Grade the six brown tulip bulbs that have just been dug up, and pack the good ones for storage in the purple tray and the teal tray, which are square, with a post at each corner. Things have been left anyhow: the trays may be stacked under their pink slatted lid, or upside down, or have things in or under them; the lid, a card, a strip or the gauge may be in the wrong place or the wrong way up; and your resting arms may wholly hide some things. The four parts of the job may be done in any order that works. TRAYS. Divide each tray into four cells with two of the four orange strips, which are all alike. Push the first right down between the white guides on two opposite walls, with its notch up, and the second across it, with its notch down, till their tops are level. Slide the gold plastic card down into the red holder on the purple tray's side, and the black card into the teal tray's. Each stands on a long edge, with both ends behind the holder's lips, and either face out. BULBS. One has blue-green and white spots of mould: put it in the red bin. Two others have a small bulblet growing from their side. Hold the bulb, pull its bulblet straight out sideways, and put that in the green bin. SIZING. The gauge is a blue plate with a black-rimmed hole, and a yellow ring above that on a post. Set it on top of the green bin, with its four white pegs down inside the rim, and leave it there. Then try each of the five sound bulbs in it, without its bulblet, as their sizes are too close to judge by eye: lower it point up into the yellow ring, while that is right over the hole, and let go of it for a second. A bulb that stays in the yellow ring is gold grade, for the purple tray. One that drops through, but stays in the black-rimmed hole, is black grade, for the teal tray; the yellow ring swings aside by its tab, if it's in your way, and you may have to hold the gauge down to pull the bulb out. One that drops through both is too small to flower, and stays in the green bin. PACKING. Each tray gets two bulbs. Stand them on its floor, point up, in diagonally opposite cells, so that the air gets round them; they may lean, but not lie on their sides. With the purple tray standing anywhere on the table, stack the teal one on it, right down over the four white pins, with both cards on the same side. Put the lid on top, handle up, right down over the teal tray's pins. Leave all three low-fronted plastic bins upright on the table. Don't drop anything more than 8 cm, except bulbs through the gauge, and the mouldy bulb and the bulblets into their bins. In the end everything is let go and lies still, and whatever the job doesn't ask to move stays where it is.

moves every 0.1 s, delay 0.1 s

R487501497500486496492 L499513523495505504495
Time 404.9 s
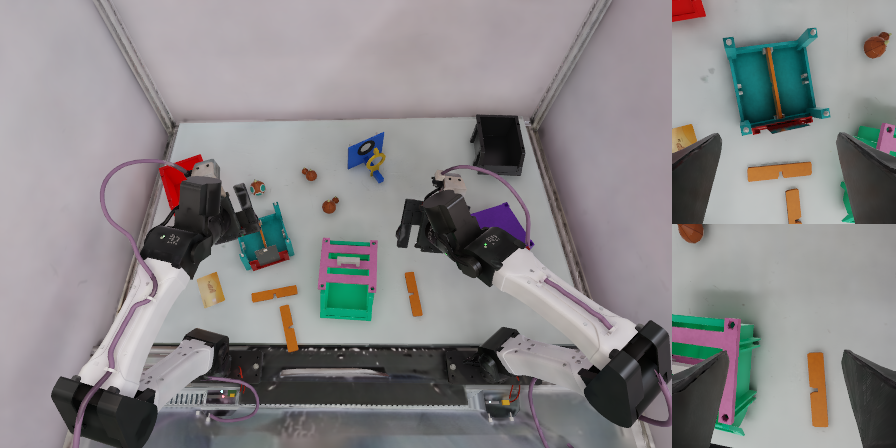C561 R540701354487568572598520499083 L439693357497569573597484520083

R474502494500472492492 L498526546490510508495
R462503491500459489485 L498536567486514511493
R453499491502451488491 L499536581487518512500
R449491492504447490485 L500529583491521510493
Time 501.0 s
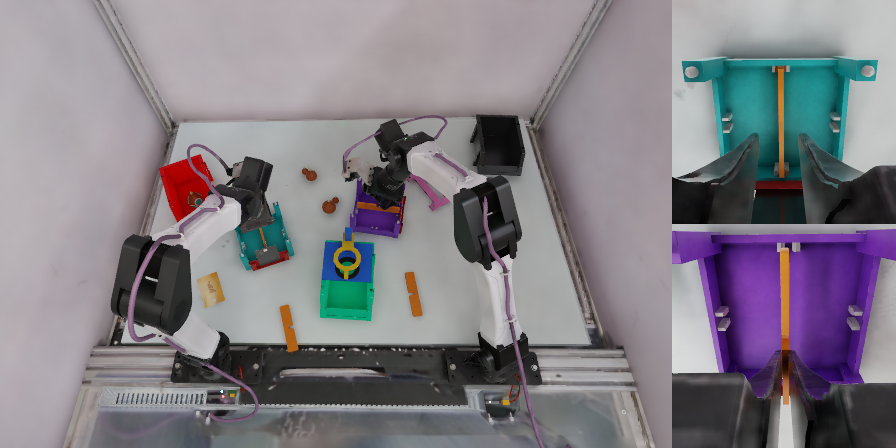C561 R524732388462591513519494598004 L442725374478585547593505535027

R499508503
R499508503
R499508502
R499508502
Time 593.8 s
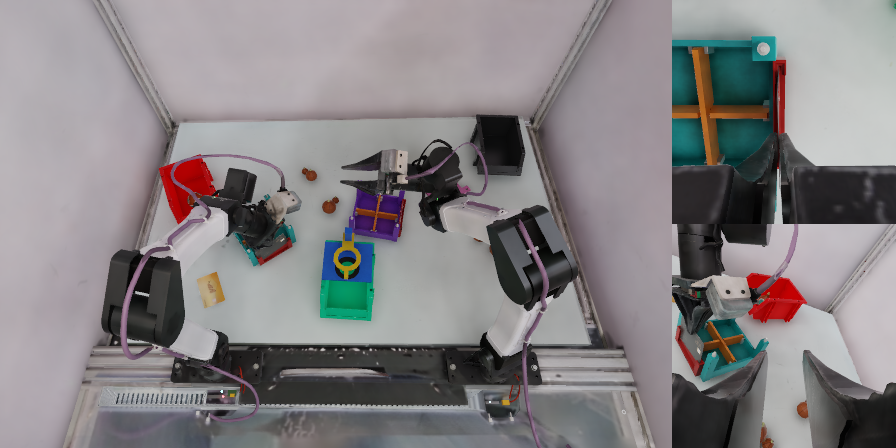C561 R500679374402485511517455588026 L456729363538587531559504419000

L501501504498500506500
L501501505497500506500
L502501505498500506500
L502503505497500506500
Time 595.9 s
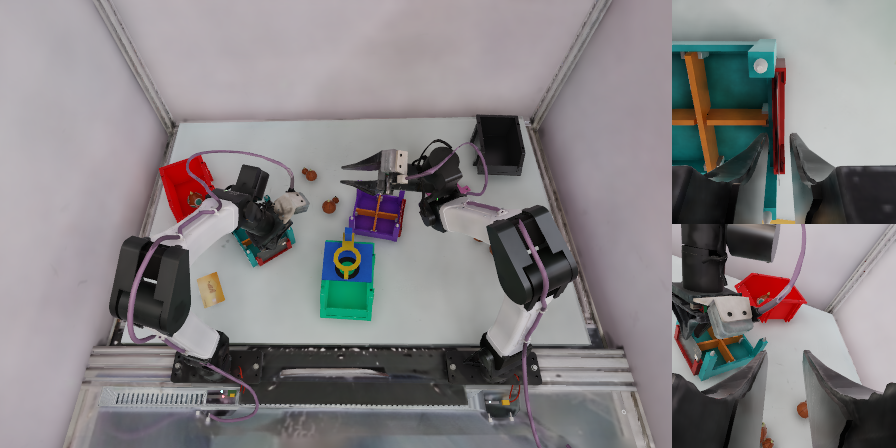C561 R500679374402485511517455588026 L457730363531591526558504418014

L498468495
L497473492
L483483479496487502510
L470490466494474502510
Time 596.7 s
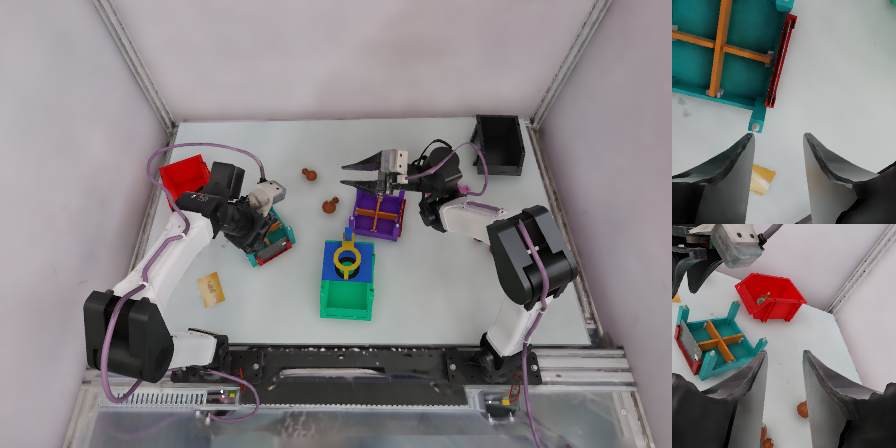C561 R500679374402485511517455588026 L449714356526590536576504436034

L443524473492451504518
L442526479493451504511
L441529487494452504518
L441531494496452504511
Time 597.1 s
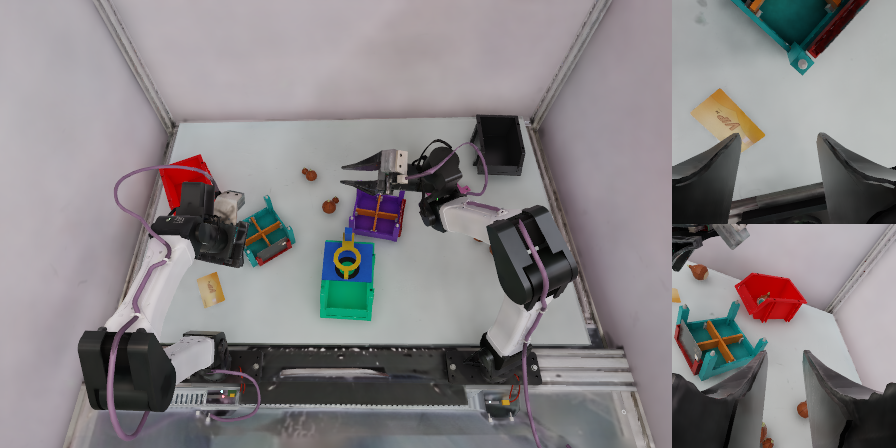C561 R500679374402485511517455588026 L431718346505592539598502482056

L441534502498453504518
L441537507499453504511
L457531507499466504508
L473521505500480504500
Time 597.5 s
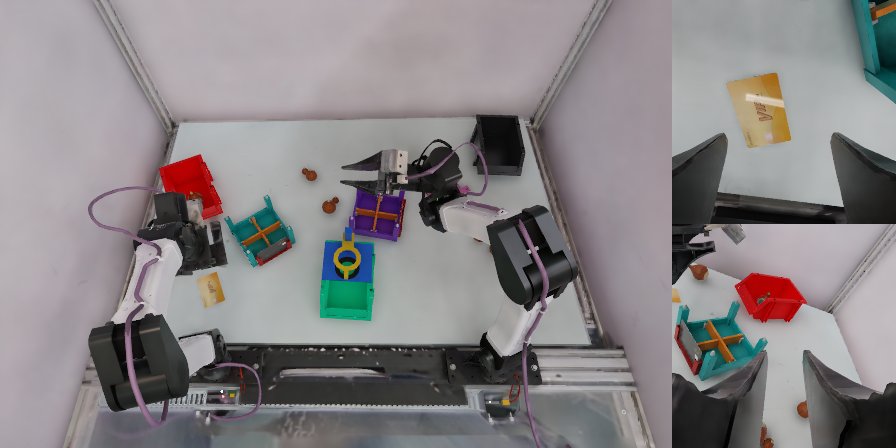C561 R500679374402485511517455588026 L414726345489593535596502527075

L486511503501491504500
L490508500500495504500
L491509497498496504500
L492510495497496504500
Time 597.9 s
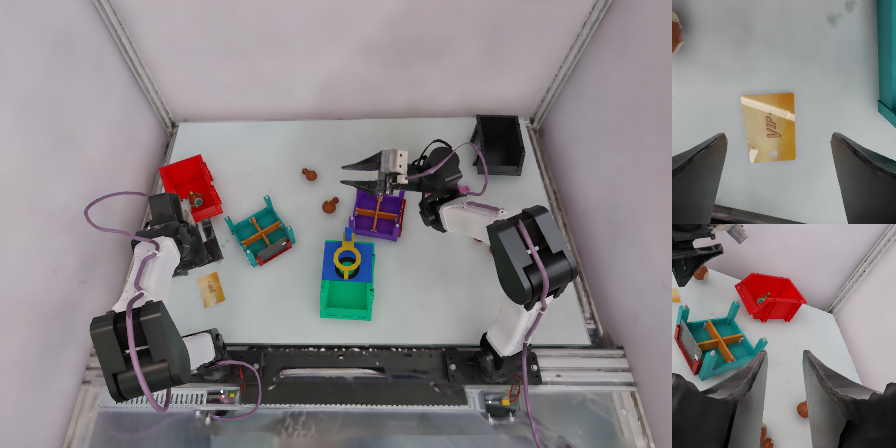C561 R500679374402485511517455588026 L411728347485592535593501537075

L493509495497497503500
L495506496498498502500
L496504498
L498501499
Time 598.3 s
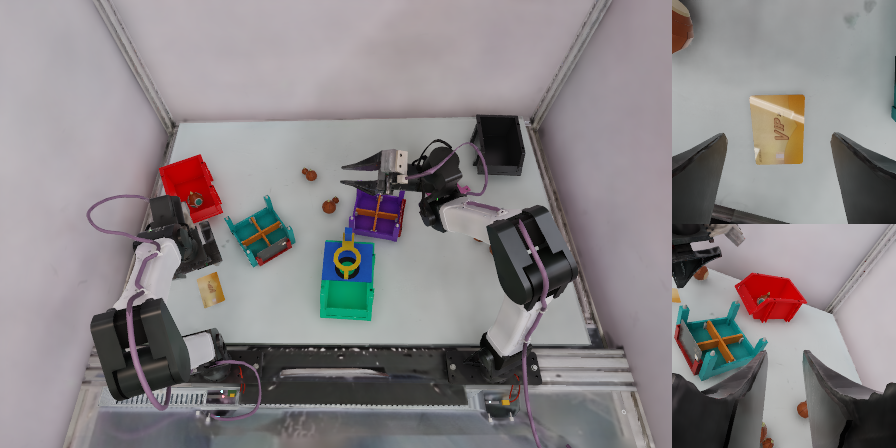C561 R500679374402485511517455588026 L409730346481592533592504539075

hold
hold
hold
L501512499
L501521500
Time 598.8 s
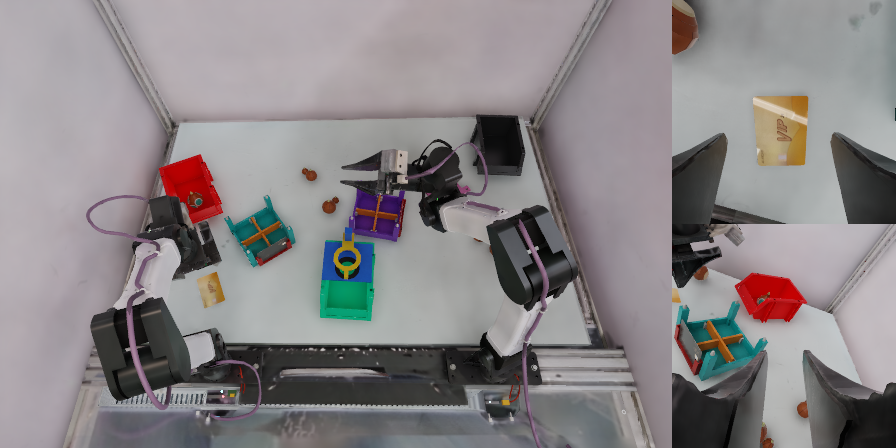C561 R500679374402485511517455588026 L409730346480592533591505540075

L502527499499501499500
L501524502
L499516506
L499512508503501501500
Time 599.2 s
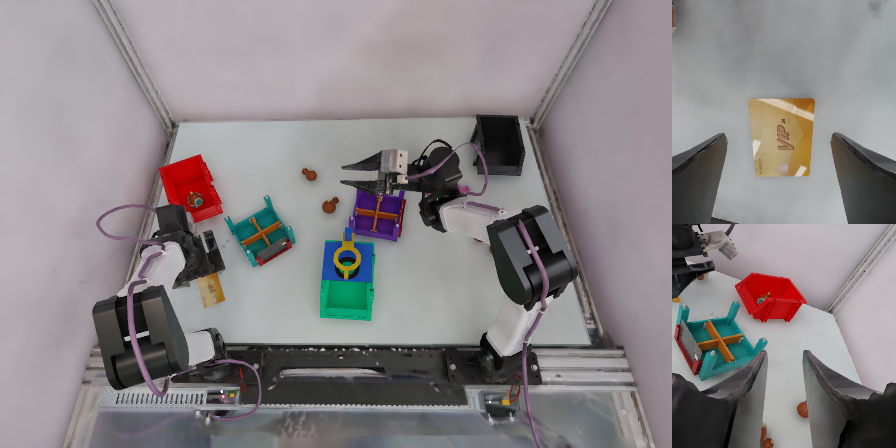C561 R500679374402485511517455588026 L409739344481594530592506540075

L499509507
L500507506
L500507505
L500507504
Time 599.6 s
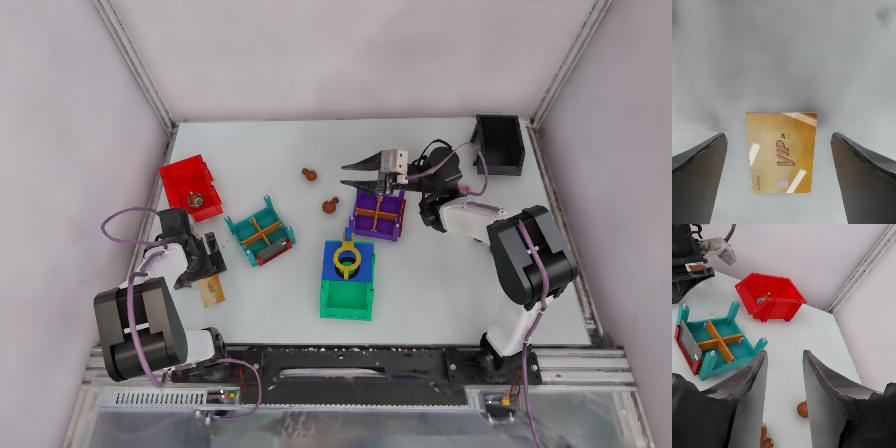C561 R500679374402485511517455588026 L409742345481593531591505540075

L501508503
L501507502
L501504503
L501503502
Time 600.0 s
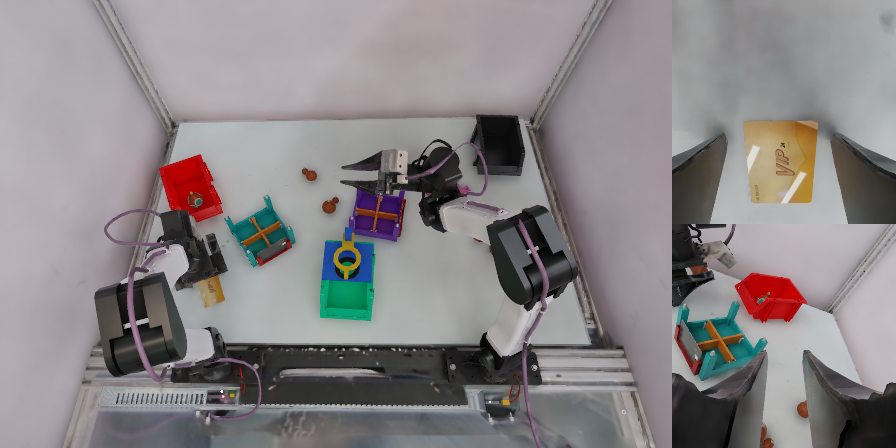C561 R500679374402485511517455588026 L409744345481593532591505540075

L501503500
L502503499
L502503498
L502503498
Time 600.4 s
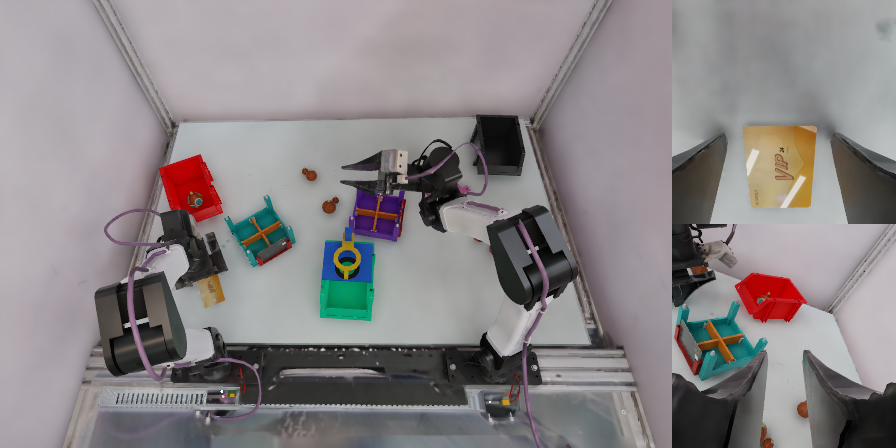C561 R500679374402485511517455588026 L409744346481592533591505540075

L502503498
L502503498
L502503498499501499460
L502503498499501499460
L502503497498501499460
L502503495498501499460
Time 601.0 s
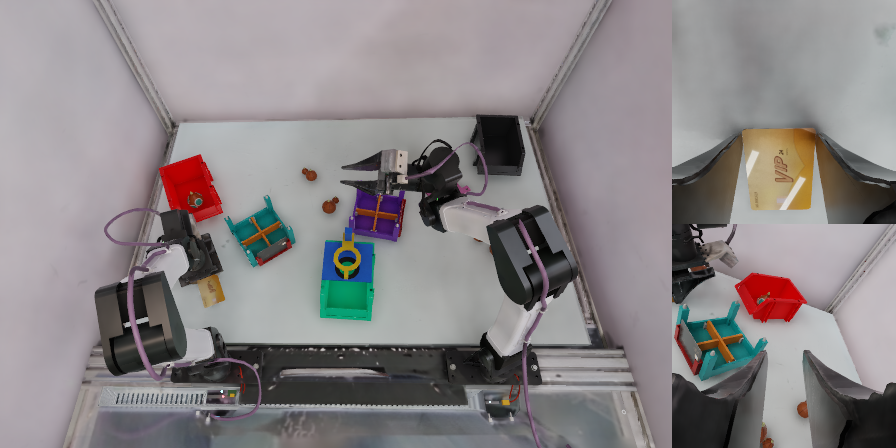C561 R500679374402485511517455588026 L408744347480592534591505540052

L502503495498501499460
L503503495498501499460
L502503495
L502503495
L502503495
L502503495
L502503495
L502503495
L503503495
L502503495
L502494497
L502485498
L502477498
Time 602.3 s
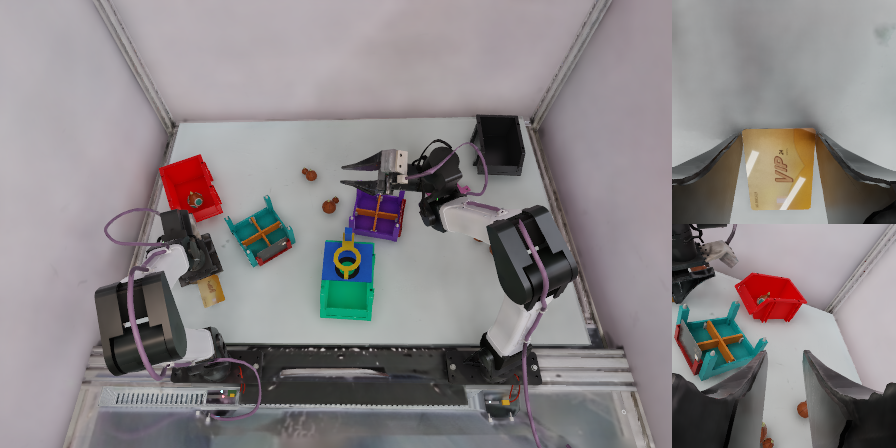C561 R500679374402485511517455588026 L409744347480592533591505540052

L501468499
L500460504
L499455507503501501490
L500464506503501501490
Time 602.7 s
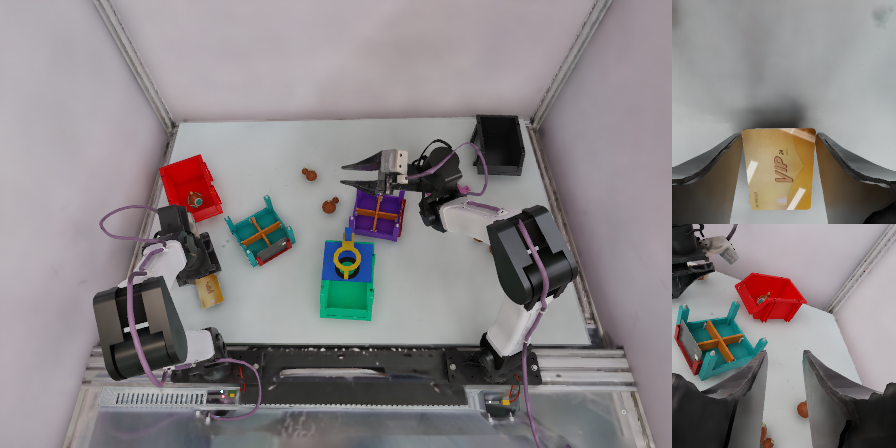C561 R500679374402485511517455588026 L409739345481594530592505540052

L500475503
L500484501
L500486502
L499485505503500501490
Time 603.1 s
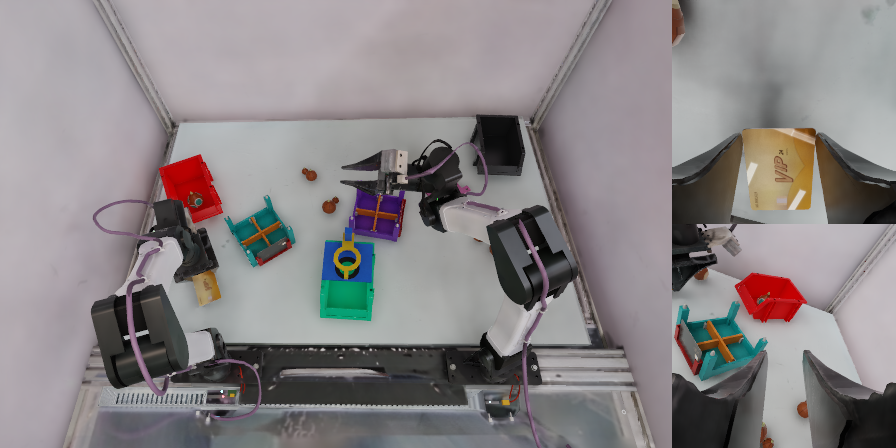C561 R500679374402485511517455588026 L409735345482594529592506540052

L498485507504500501490
L498486508504500501490
L498489507504500501490
L499495503
